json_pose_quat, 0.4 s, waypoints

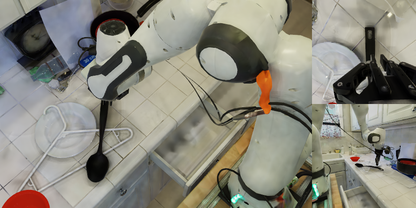R 526 111 75, 6 17 -98, -74 -66 -16, 18. Camera 14 410 1077, 33 -35 -87, -73 -69 0
{"arm": {"position": [0.526, 0.111, 0.075], "rotation": [0.091, -0.911, 0.403, 0.010], "gripper": 0.018}}

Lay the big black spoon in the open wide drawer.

{"arm": {"position": [0.527, 0.116, 0.077], "rotation": [0.100, -0.910, 0.403, 0.008]}}
